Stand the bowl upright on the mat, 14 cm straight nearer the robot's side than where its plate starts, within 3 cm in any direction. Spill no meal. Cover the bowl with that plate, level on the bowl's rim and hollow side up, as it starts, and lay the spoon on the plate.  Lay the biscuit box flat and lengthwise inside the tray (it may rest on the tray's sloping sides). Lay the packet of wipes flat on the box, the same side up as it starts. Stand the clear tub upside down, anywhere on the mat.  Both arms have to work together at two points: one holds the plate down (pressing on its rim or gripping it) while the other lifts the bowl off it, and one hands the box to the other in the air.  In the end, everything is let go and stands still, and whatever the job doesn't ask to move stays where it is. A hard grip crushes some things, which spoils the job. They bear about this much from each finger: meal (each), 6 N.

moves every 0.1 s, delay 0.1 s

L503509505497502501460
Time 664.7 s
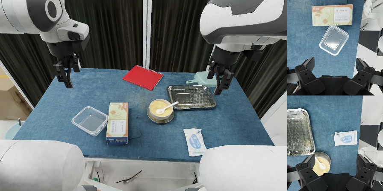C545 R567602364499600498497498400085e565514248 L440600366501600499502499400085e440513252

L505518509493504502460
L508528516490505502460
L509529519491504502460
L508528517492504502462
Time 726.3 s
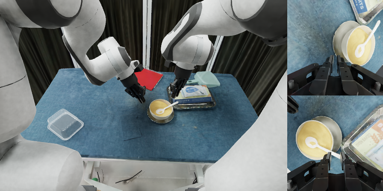C545 R543646397486598485568520570020e559512312 L503657394549585481574448457009e450519327

R491503503 L501510497496490496500
R492504503 L502509498496491496500
R493503502 L503509499497491497500
R495502501 L502505499498494498500
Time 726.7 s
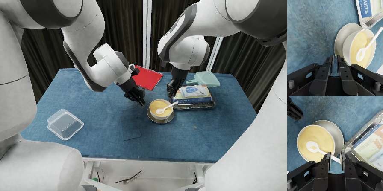C545 R540648398486598485568520570020e558513314 L504660394556581484576441471009e449521330

R496502501 L502504499498494498500
R495503501 L502504499497492497500
R495505501 L502506498496491496500
R496505500 L503506498497492496500
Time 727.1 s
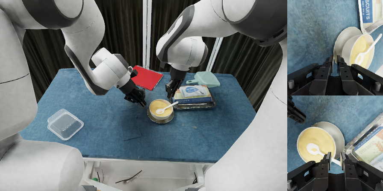C545 R539649398487598485568520570020e557513315 L505662393561578486576437482009e448522331

R498502500 L502503500498495498500
L500502499
hold
hold
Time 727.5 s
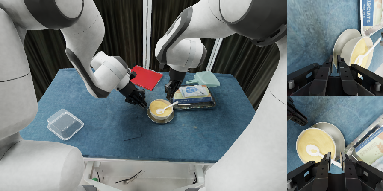C545 R538650398486598485568520570020e557514316 L506663393564576487575435486009e448523332

hold
hold
hold
hold
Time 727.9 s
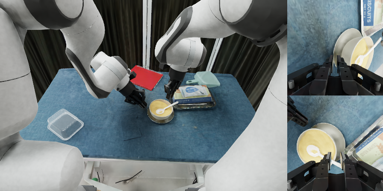C545 R538650398486598485568520570020e556514316 L506663393563576487575435486009e448523332

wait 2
R500503499 L501503500
R499507499 L503506499
R499509499 L505508499
R499509500 L506508500
R499508500 L505506501
R499507500 L504506501
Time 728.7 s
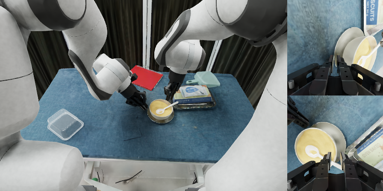C545 R538653397486598485568521570020e556515317 L507666392563577487575436486009e449524334

R498508500 L504506501
R498507500 L505505501
R499506500 L505505501
R499506500 L504504501
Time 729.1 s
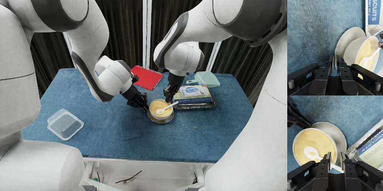C545 R537655397486598485568521570020e555515318 L509668392563577487575436486009e449525335

R499506500 L503505501
R499506500 L504505501
R499506501 L503504501501500500491
R499505501 L502503501501500500491
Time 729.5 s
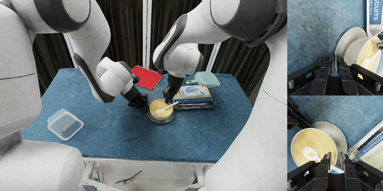C545 R537657396486598485568520570020e555516319 L510669392563577487575436486007e450526336

R500500500 L500500500500500500494
R500500500 L500500500
hold
hold
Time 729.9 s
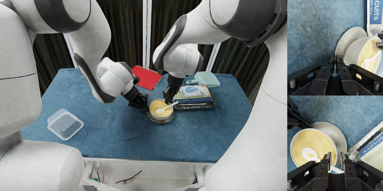C545 R537657396486598485568520570020e555516319 L510669392563577487576436486004e450526336

hold
hold
hold
hold
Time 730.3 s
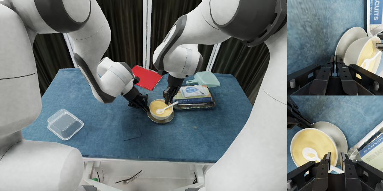C545 R537657396486598485568521570020e555516320 L510669392563577487576436486004e450526336

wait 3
R500501501
hold
R499501501500501500480
R500501500500501500480
R500500500500500500482
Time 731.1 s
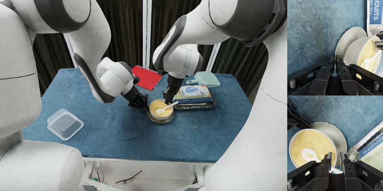C545 R537658397486598485569520570009e554516320 L510669392563577487575436486004e450526336

R500500500500500500491
R500500500500500500495
R500500500500500500495
R500494500500500500495
R500487500
R500481499
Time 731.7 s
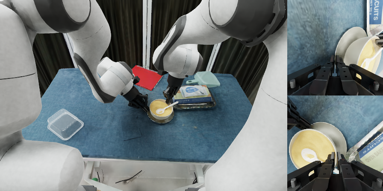C545 R537657397486598485569520570005e555516319 L510669392563577487575436486004e450526336

R500479499
R501488499
R501496499
hold
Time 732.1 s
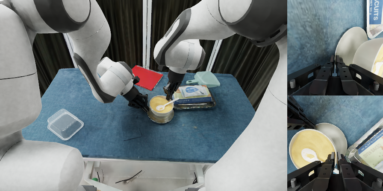C545 R537651397486598485569520570005e556514316 L510669392563577487575436486004e450526336

hold
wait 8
R500499489
R500499479
R501499470
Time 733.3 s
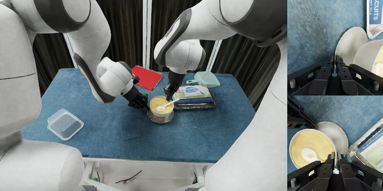C545 R537651392486598484569521570005e557513313 L510669392563577487575436486004e450526336

R501499471
R501500473
R500500475
R500500478
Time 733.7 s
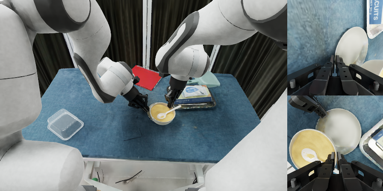C545 R537651381486598485569521570005e560510305 L510669392563577487575436486004e450526336

R500500479
R500499481
R500499482
R500500484
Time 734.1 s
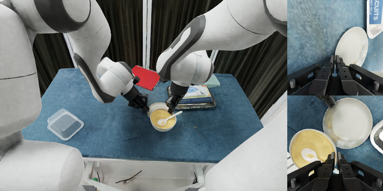C545 R537650373486598485569521570005e562508299 L510669392563577487575436486004e450526336

R500501485
R500502486
R500503487
R500506490
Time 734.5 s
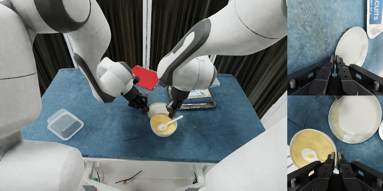C545 R537651367486598485569521570005e563507295 L510669392563577487575436486004e450526336

R500508492
R500509495
R499509496
R499510498
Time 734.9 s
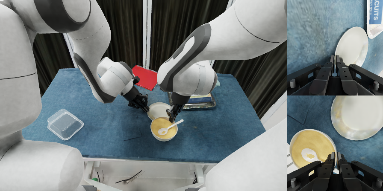C545 R537653364486598485569520570005e563507295 L510669392563577487575436486004e450526336

R499509499
R499506500
R499505501
R499506501
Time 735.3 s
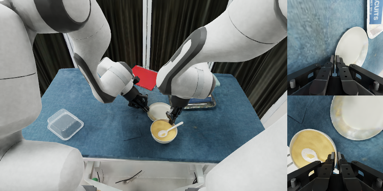C545 R537656363486598485569520570005e562508298 L510669392563577487576436486004e450526336

R499509501
R499509501
R499505501501500500517
R499502501500500500517
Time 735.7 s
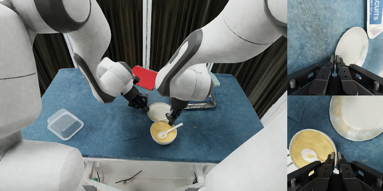C545 R537658363486598485569520570006e561508300 L510669392563577487576436486004e450526336

R499502501500500500516
R499502500500500500507
hold
hold
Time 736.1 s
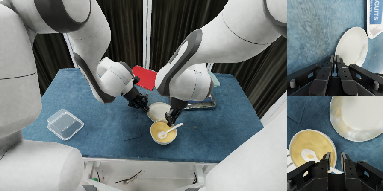C545 R537659363486598485569520570022e561508300 L510669392563577487576436486004e450526336

hold
hold
hold
hold
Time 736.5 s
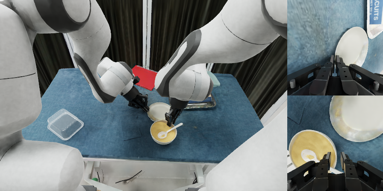C545 R537659363486598485569520570022e561508299 L510669392563577487576436486004e450526336

R502491501
R504482502
R506480501500496500505
R507486498501492500505
R507495496501487500500
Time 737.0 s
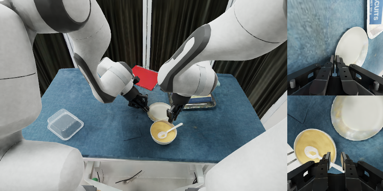C545 R538653364487598485564520574027e564507294 L510669392563577487576436486004e450526336

R506496496502483500500
R506496498502482499500
R506496497502483499500
R506497497502483499500
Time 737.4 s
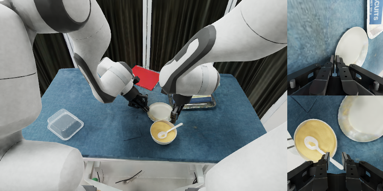C545 R540652363490598486546517587027e565507292 L510669392563577487576436486004e450526336

R505497497502482500500
R505497497502482500500
R505497497502482500500
R505497498502483500500
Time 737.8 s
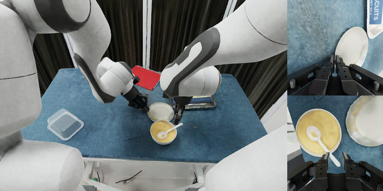C545 R542651362494599487521514597027e565506290 L510669392563577487576436486004e450526336

R505497498502483500500
R504498498502482499500
R504498498502482499500
R504498497502482500500
